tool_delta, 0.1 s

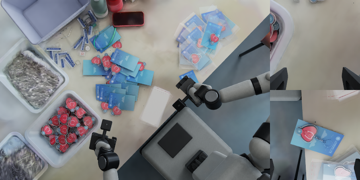R 256 1357 93, 1 100 0, -71 0 70, 89. L -130 1357 -115, 4 97 23, 97 1 -23, 62. Camera 1536, 0 100 7, 100 0 0

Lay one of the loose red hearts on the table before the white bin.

R500500500500500500501 L503444519507512473501
